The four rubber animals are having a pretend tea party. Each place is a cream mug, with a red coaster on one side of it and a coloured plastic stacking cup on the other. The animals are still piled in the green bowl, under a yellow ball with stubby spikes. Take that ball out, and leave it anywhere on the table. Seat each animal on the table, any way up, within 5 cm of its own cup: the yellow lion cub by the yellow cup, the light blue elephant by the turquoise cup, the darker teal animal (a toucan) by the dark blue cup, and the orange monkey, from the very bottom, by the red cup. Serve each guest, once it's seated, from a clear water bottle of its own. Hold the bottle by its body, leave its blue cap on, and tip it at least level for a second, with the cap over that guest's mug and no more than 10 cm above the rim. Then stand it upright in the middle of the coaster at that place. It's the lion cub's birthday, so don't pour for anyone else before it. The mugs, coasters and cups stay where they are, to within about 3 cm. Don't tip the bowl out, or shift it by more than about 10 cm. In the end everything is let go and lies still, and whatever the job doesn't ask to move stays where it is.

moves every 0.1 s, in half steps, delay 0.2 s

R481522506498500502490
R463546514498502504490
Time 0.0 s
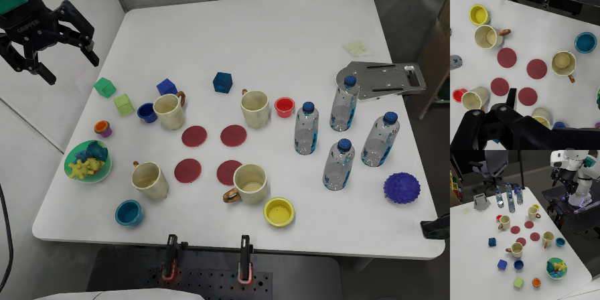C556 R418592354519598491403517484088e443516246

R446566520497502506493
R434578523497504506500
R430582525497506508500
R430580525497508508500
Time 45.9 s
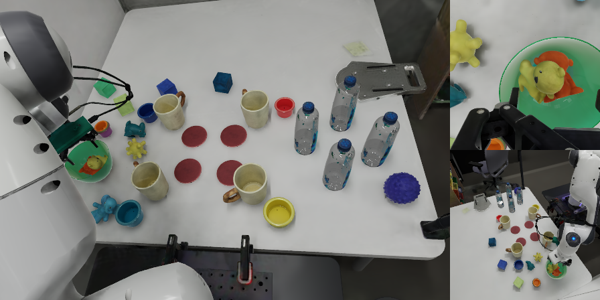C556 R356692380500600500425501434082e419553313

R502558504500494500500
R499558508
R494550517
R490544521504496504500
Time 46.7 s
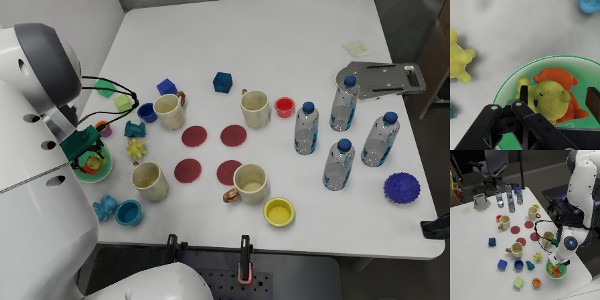C556 R358702377502600497427500431066e418558316

R490530521506498503500
R490524521506498503500
R490518521506498503500
R490514521506500503500
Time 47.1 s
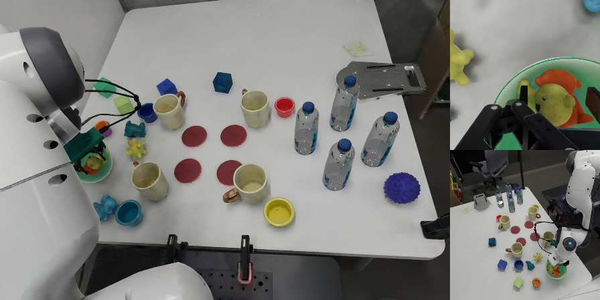C556 R358705378502600498428500431066e417560317

R490512521506500503500
R490512519504500504500
R491512515
R493510509
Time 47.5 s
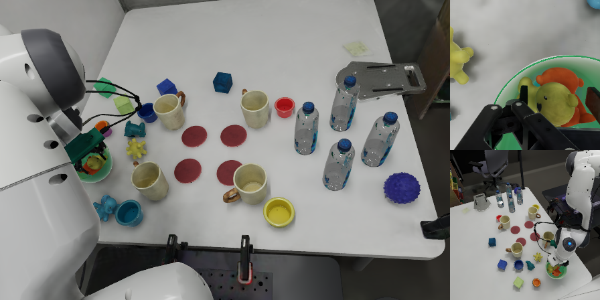C556 R358706378502600498428500431066e417561317

R496506504
hold
hold
R500496500
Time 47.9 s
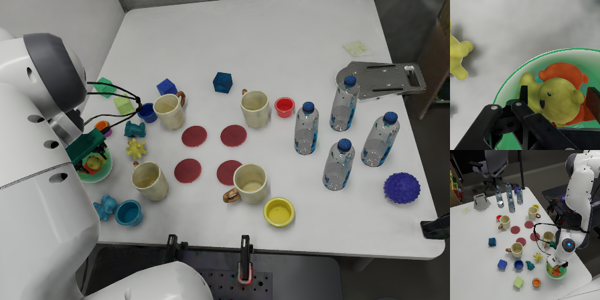C556 R357707380501600500428501431066e416563318

R500496498
R502496498
R502498496
R502498496
R502498496
R502498496
R502498496
R502498498
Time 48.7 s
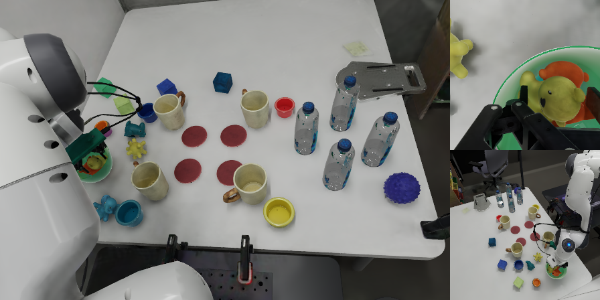C556 R356707381501600500428500431066e416563318

R502498498
R502498498
R502498498
R502498498
R502498498
R502498498
R502498498500500500460
R502496498500500500460
R502498498500500500460
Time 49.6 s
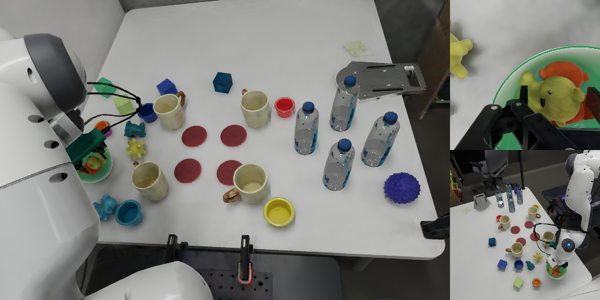C556 R356707381500600500428500431064e416563318

R502498498500500500460
R502498498500500500460
R504498496500500500465
R504500496500500498467
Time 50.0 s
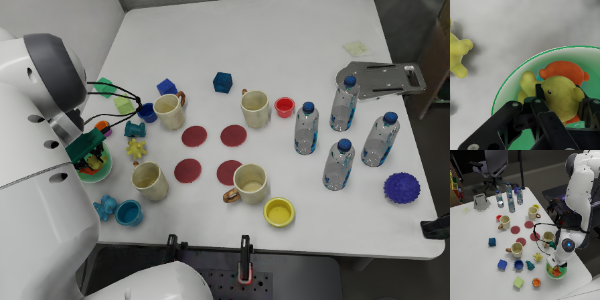C556 R356707381500600500428500431035e416563318

R504500496500500500467
R502500496500500500467
hold
hold
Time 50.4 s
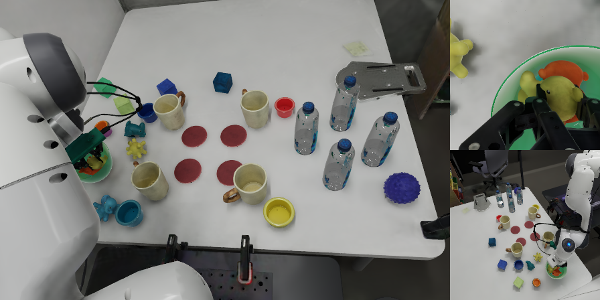C556 R356707380500600500428500431033e416563318

hold
hold
hold
hold
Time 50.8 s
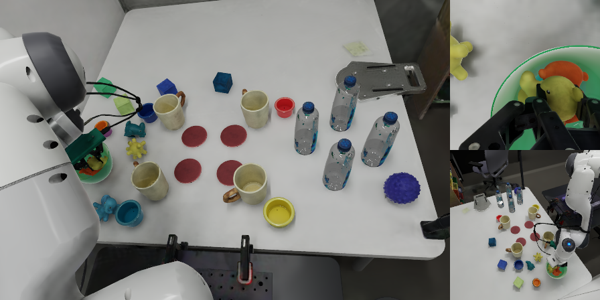C556 R357707380501600500428500431033e417562317

R502482504
R505464506
R511422509
R517384510
R522378504
R526386497
R547414487498506496490
